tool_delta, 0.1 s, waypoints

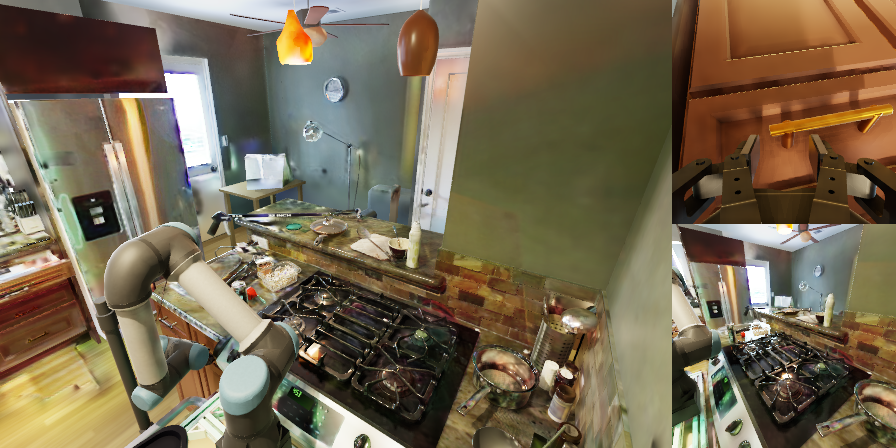R -509 976 962, 26 73 63, -81 -20 56, 40. Camera 1070, 0 39 92, 100 0 0

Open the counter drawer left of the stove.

R500499508501500500500
